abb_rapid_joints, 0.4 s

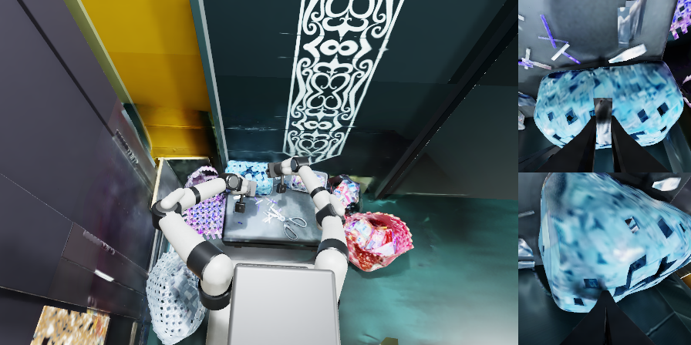R joints -47 6 -38 -53 -119 -53 9, 576 28 113, 26 58 -77, -41 79 45, 0. L joints -70 42 -82 -94 -65 -29 -42, 474 121 122, 39 -1 -92, 12 99 4, 14. Camera -149 21 1340, 51 3 -86, 6 -100 0
T_ROB_R: MoveAbsJ [-47.2,6.3,-38.4,-53.2,-118.6,-52.7,9.1], vmax, fine, tool0;
T_ROB_R: g_MoveTo 0.0;
T_ROB_L: MoveAbsJ [-69.5,42.1,-81.8,-94.5,-65.1,-29.1,-41.8], vmax, fine, tool0;
T_ROB_L: g_MoveTo 13.7;

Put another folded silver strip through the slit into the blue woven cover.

T_ROB_L: MoveAbsJ [-68.0,46.7,-85.8,-103.3,-78.7,-5.3,-44.7], vmax, fine, tool0;
T_ROB_L: g_MoveTo 9.1;
